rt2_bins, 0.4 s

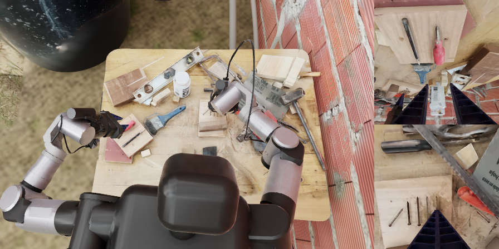R 493 -134 35, 25 0 -97, -1 -100 0, 2. L 375 269 130, 34 -33 -88, 70 72 0, 38. Camera 15 -2 1302, 30 1 -95, 7 -100 1

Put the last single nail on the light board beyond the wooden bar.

0 128 128 128 127 128 127 213 128 128 128 128 128 128 161
